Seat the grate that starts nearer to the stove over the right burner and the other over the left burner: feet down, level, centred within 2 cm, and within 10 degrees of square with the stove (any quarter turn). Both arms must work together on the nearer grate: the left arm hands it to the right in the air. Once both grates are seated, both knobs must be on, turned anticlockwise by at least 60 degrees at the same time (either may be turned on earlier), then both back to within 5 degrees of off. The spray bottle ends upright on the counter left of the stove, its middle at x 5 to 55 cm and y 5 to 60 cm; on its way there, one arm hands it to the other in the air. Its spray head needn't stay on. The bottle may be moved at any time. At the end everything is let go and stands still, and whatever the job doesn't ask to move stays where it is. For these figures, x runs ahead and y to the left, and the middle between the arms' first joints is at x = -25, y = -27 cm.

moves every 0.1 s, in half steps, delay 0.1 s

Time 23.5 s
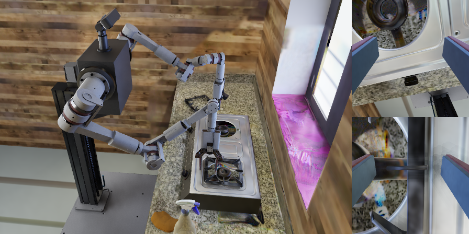C535 R537760516494594467401497511063e472731522 L553733597499600501463500407063e519693665

hold
R500488500
R500476500
R500470500
R500470500e522488478
R502472500e523486473
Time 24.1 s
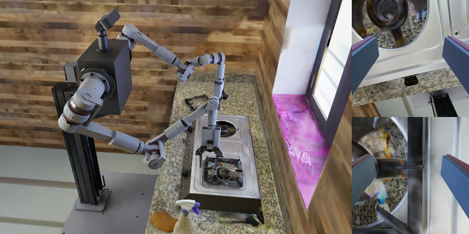C535 R537756516494594468401497511063e474729521 L553733597499600501463500407063e519693665

R504470496
R502482498
R502496500
hold
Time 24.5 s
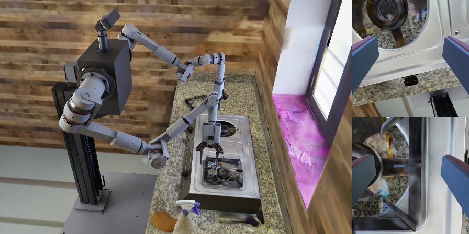C535 R538751516494594468401498511063e477727519 L553733597499600501463500407063e519693665

hold
L502502502500496500500e498506500
L507506507494486499500e492522505
L514510517488474499500e485546514
L522520532484460502500e476564517
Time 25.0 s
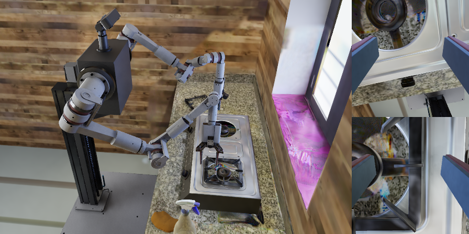C535 R538751516494594468401498511063e477727519 L554733597500600497469497405063e518696666

L530530551482446504500e464582520
L534542577481432506500e452594525
L531554605481420508500e441604530
L525570636483410510500e427606532
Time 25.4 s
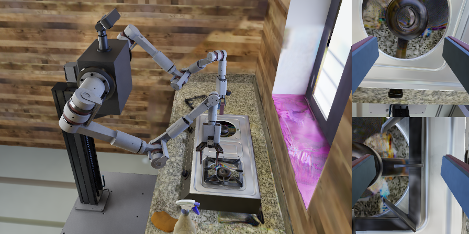C535 R538751516494594467401498511063e477727519 L561739610502599484513484402063e509713670

L510586666487402513500e415606533
L489598694494396517500e407600532
L460606713498392518500e401592531
L431606721504394518500e395584529
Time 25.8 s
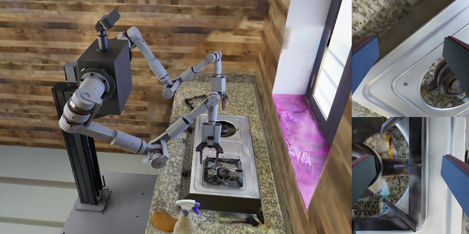C535 R538751516494594467401498511063e477727519 L562757647507598480578482440063e492734677

L403598718508398519500e397572529
L385584701512406519500e402558527
L378566676514418517500e412546521
L384550641513432513500e425534516
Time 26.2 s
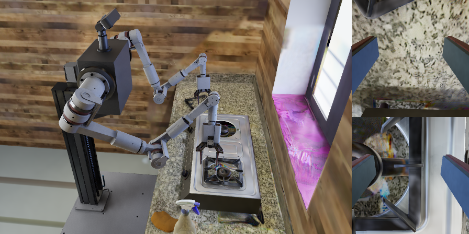C535 R538751516494594467401498511063e477727519 L543776691505600491600496507063e472748682

L406534603511448511500e445524512
L442518559507470507500e469512507
L478506522502490502500e488504503
L494502505
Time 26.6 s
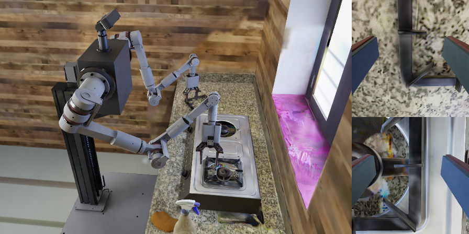C535 R538751516494594467401498511063e477727519 L526782710499600499593501538063e462753685

hold
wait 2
L498524504e488504499
L497566506e464514498
L492576505e458514498
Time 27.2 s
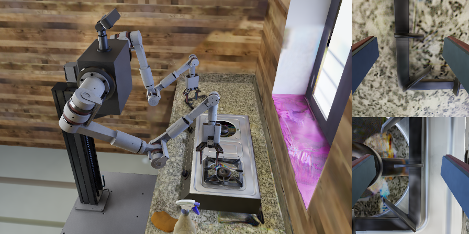C535 R538751516494594467401498511063e477727519 L527785711501600499592500539063e460753685

L490542503e478508500
L494510503
hold
hold
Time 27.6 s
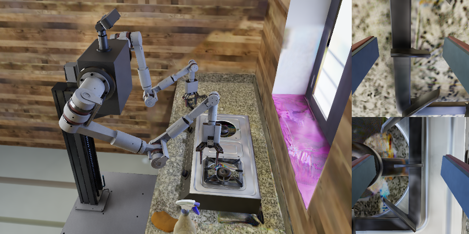C535 R538751516494594467401498511063e477727519 L526793712500600499592500539063e455755685

hold
L500500500500500500460
L500500500500500500460
L500500500500500502460
L500500500500500502465
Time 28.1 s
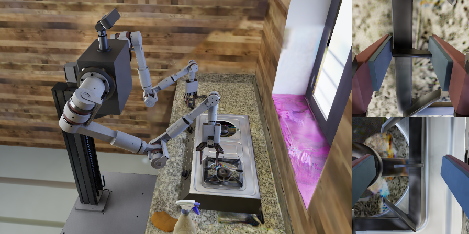C535 R538751516494594467401498511063e477727519 L526793712500600499592501539036e455755685

L502500500500500500465
L500500498500500500465
L500488500
L500476500
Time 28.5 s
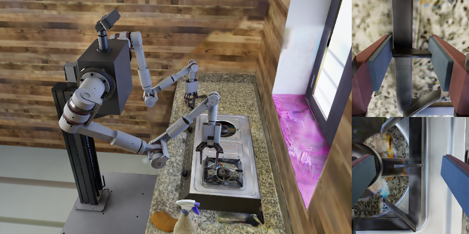C535 R538751516494594467401498511063e477727519 L526793712499600499592501539036e456755685

L502472500
L502470500
L502474500
L502488502
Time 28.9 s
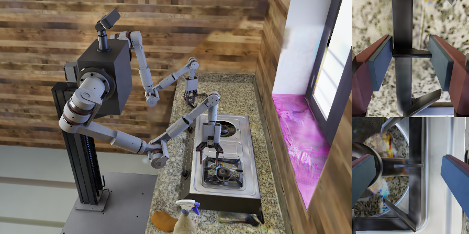C535 R538751516494594467401498511063e477727519 L525788711498600498592502539036e458754685

Le505498489
Le503498490
hold
hold
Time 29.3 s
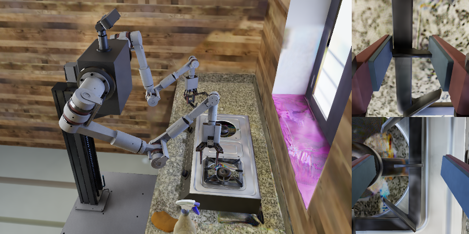C535 R538751516494594467401498511063e477727519 L525787712498600499592502539036e459753685

hold
hold
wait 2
L508494485e507498493
L525478449498492498490e525492473
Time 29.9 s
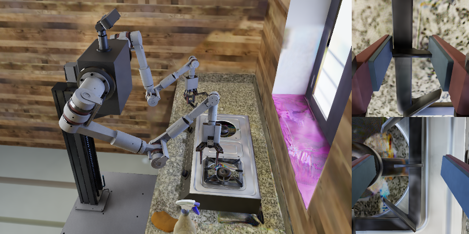C535 R538751516494594467401498511063e477727519 L525786711498600499592502539036e460753683

L546456405494484497490e547482447
L563434371494482497490e565470429
L569414352495480494490e572458418
L565400352495480492490e569452416
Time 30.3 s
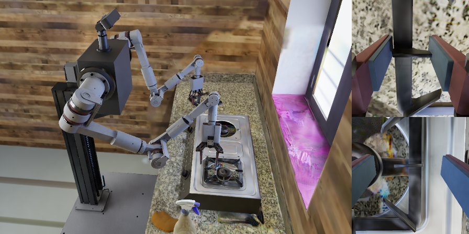C535 R538751516494594467401498511063e477727519 L533778694499600496587502549036e468750675

L552398368497482490490e560450423
L537412397499484490490e546456437
L521444437499490494490e528470461
L509478475e512488485
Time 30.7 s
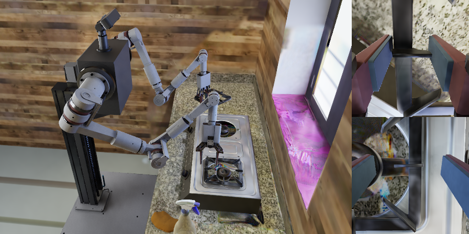C535 R538751516494594467401498511063e477727519 L544759667506600495579499561036e480740659

L504496496
hold
hold
hold
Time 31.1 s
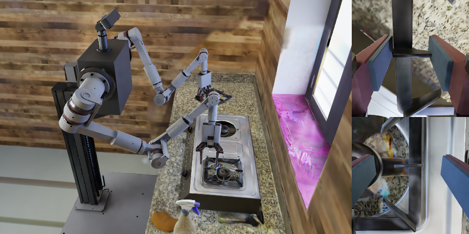C535 R538751516494594467401498511063e477727519 L545756664506600494578498562036e482738657

L508496481500508500490e504496500
L527490435500526498490e516488496
L543482377500548496490e529476491
L539480335502564498490e539466488
L519484319506570501490e545460485
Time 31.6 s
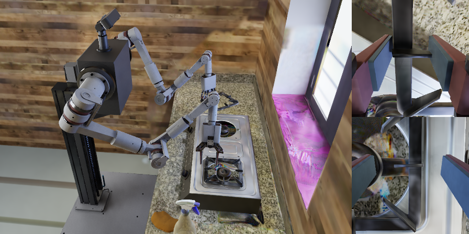C535 R538751516494594467401498511063e477727519 L551754646507600493591497541036e486735656

L495494325511566505490e545458485
L478504353511558507490e539460486
L471510397511544505490e529468489
L478508442508524503490e517480492
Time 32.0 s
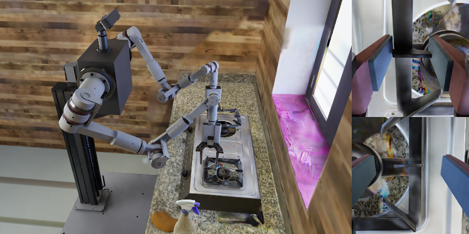C535 R538751516494594467401498511063e477727519 L549754612500600497600500496036e494728653

L492502481504510502490e508490495
hold
hold
hold
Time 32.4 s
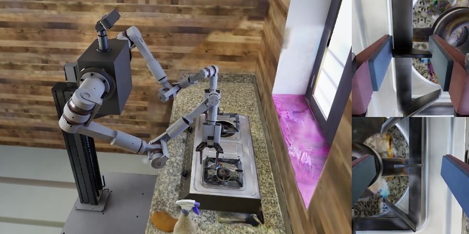C535 R538751516494594467401498511063e477727519 L547754607499600500599501488036e496726653

hold
L500516500e494508503
L500544500e487520511
L498548500e485522514
L498524502e493512507
L498506500
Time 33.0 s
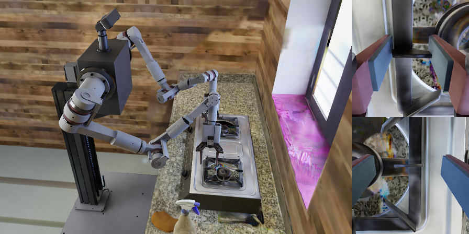C535 R538751516494594467401498511063e477727519 L547761607498600500599501488036e494728654

hold
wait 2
L500500500500498500529
L500500500500498500529
L500500500500500500526
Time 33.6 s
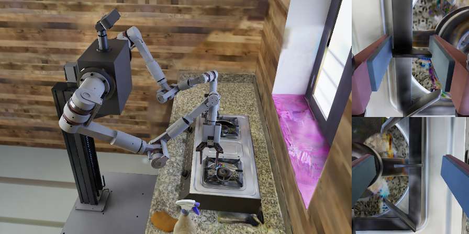C535 R538751516494594467401498511063e477727519 L547761607499600500599501489047e493729654

L500500500500500500508
hold
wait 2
L500488500
L500476500
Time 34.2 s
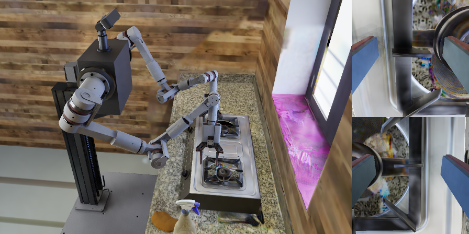C535 R538751516494594467401498511063e477727519 L547761607499600500599501489063e494728654

L502472498e526480515
L502472500e531478523
L505470506
L502470502
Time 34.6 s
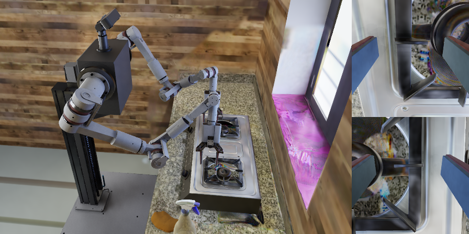C535 R538751516494594467401498511063e477727519 L547755606499600499599501489063e498725656

L500484500
L500496500e514490519
Le514492521
L502498504
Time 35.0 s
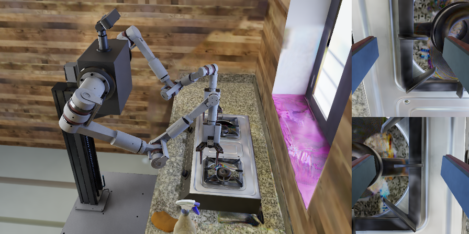C535 R538751516494594467401498511063e477727519 L547752606499600499599501489063e500723657

hold
hold
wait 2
L502500502502502498500e498502500
L504502504503508490500e492510499
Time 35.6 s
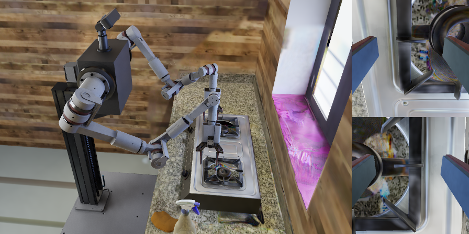C535 R538751516494594467401498511063e477727519 L548752607499600500599501489063e500723658

L506502503506516481500e482520500
L507500505511524473500e475528497
L505492506515528468500e467534495
L500484504514530466500e461538494
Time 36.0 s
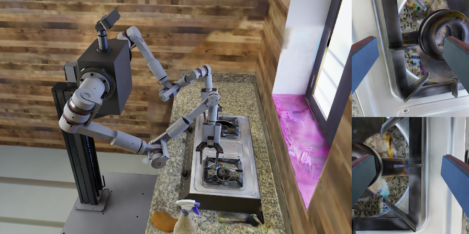C535 R538751516494594467401498511063e477727519 L550751608513599504597488478063e497726658

L496474498512532464500e457540495
L488468497512532464500e455540497
L482464500513528466500e455538497
L478462500511522471500e459532494
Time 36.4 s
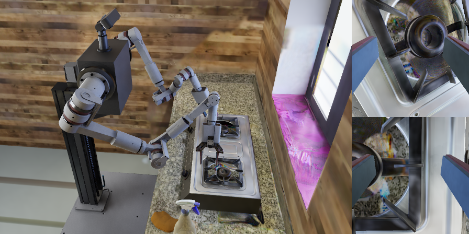C535 R538751516494594467401498511063e477727519 L549745610543590508581466452063e488735657

L478464500508518477500e463526496
L480472502504514483500e472520497
L486484501503508490500e482512500
L494494501e494504499
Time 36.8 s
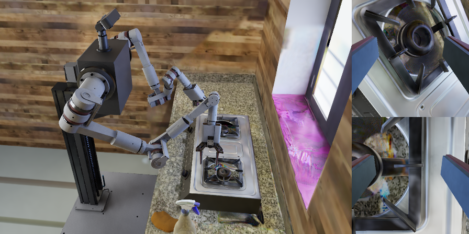C535 R538751516494594467401498511063e477727519 L546738610558582507568457441063e482740656

hold
hold
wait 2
L500504498e494504501
L502516496500504496500e474518505
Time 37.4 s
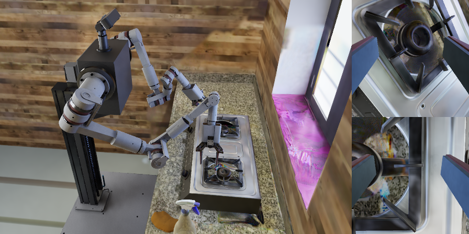C535 R538751516494594467401498511063e477727519 L545738610559581507567456441063e480741656

L503530494501508490500e449536511
L499542494502512486500e423548516
L495548494506516483500e399556519
L488548499510516479500e382556523
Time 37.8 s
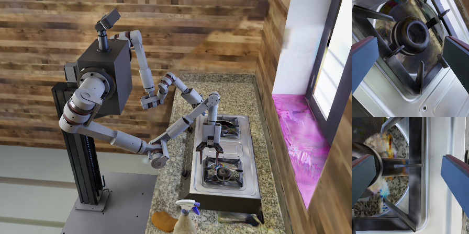C535 R538751516494594467401498511063e477727519 L547743608566575502558450435063e468748658

L478542502514518476500e366552526
L466534504520522476500e356542527
L458522504521522474500e352530528
L450512503525522473500e352518530
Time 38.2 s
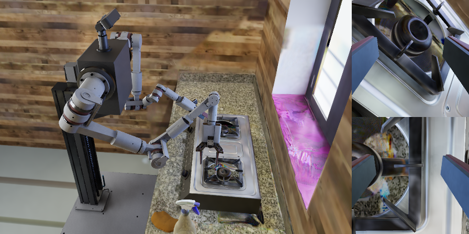C535 R538751516494594467401498511063e477727519 L543749608580559499537449422063e441757663

L444504502528520477500e362506527
L443496498526520479500e378496521
L449492493522518482500e396492521
L459496494517512488500e423490514
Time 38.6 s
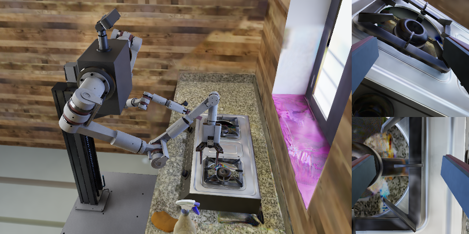C535 R538751516494594467401498511063e477727519 L533747608590543496515461409063e414759668

L475498497512508495500e456492507
L490500499e482496504
hold
hold
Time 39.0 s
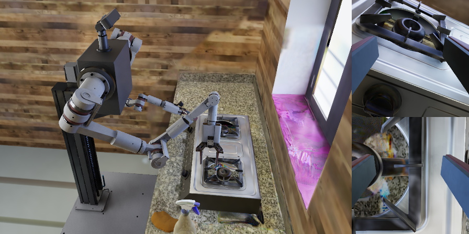C535 R538751516494594467401498511063e477727519 L529747607591540495509467406063e405758671

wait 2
L494524503512508495500e490502535
L477582511539528486500e469498610
L452632519559546484500e459488663
L450620521551540490500e470482638
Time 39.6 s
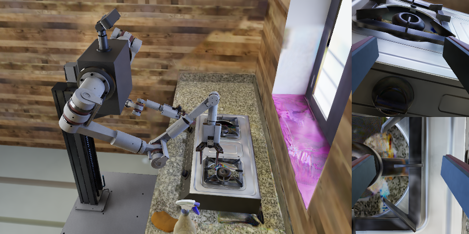C535 R538751516494594467401498511063e477727519 L528752607593535490498478402063e402758680

L473558515524518497500e489490564
L494512503
hold
hold
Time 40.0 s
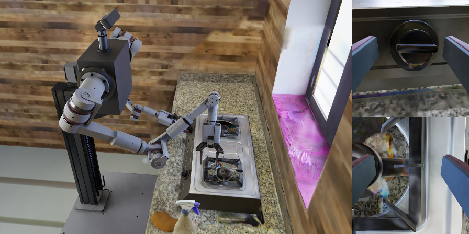C535 R538751516494594467401498511063e477727519 L521768610592535482480502402063e398756698

hold
L498500498e498500498
L493500493e495500494
L493500491e495500492
L495498494e498500496
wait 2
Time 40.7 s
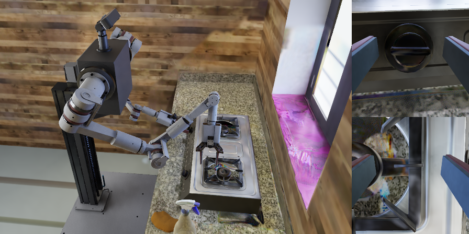C535 R538751516494594467401498511063e477727519 L520767609592534481480501402063e398756697

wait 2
R500500496496500498500e496504498
R500502484487496489500e483520494
R497504474476492478500e464540488
R491504471467488471500e448556481
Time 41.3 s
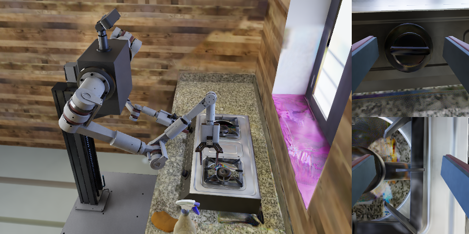C535 R538751514500592461401504509063e474730518 L520767609592534481480501402063e398756697

R486496477462482466500e433564477
R474486497460474462500e419570474
R460480520462466462500e409568474
R446474542468462463500e402564472
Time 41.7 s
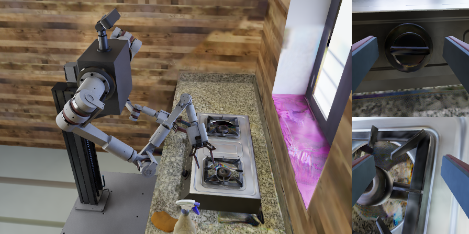C535 R534748511531574440406531489063e460743513 L520767609592534481480501402063e398756697

R434470557474460467500e402556472
R427470566481460470500e409546474
R428474564489466475500e421534476
R437480553494472483500e440524482
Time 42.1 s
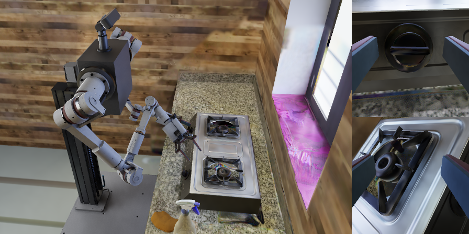C535 R523742521561553441421547461063e442753508 L520767609592534481480501402063e398756697

R461488532497484490500e463514490
R483498512498494498500e486504498
R496502502
hold
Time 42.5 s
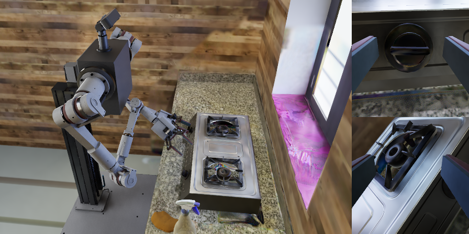C535 R514739529572546449431552449063e433757505 L520767609592534481480501402063e398756697

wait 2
R503510494492494501500e490504483
R510536479472480505500e461514438
R508572463451464511500e424518387
R494604458437452517500e396510354
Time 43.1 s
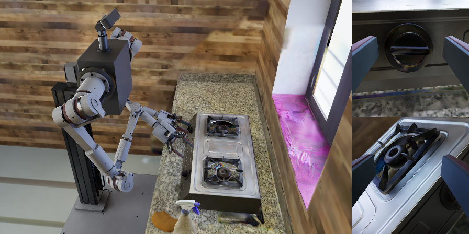C535 R517743526577540451437542435063e428758496 L520767609592534481480501402063e398756697

R472620465438446521500e389494347
R459614474448452522500e402480370
R464578482467470516500e435482418
R481534492489488507500e475490469
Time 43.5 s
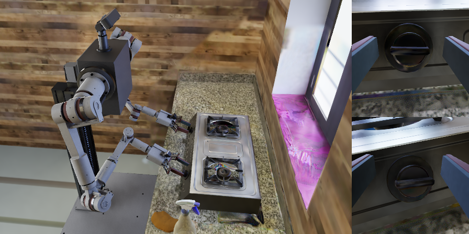C535 R512765520588534465462503407063e409757469 L520767609592534481480501402063e398756697

R496508496
hold
hold
hold
R502498500500500500460 L500500500500500500460
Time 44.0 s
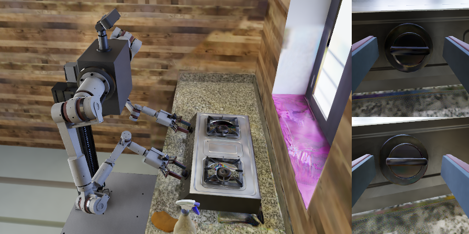C535 R510768520588535468466499406063e405756466 L520767609592534481480501402063e398756697

R502498502500500500460 L500500500500500500460
R504498502500500500460e463506526 L500500500500500500460e470494481
R502498502500500500462e451508529 L500500500500500500462e463492476
R496502498500502502462 L500502500500500500462
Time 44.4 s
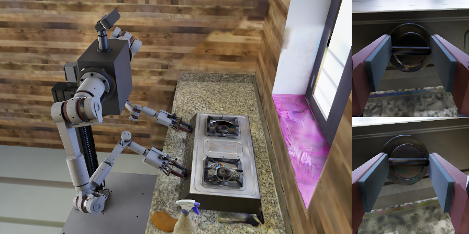C535 R510768520588535468466499406040e402756468 L520767609592534482480501402039e396755695

R500500500500500500462 L500500500500500500462
hold
hold
R500500500486492501490 L500500500486492501490
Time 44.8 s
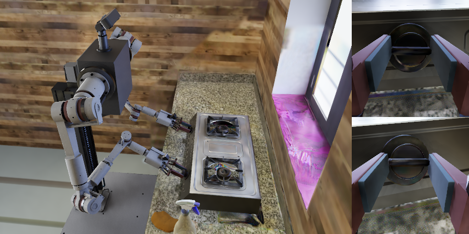C535 R510768520588535468466499406040e399756469 L520767609592534482480502402039e394755693

R500500500472482503490 L500500500472482503490
R500498502466478504490e472492479 L500502500468478503490e458488450
R502498500468480503490e462492484 L500502500468478503490e458486448
R498504498468480503490 L500502502470480505490
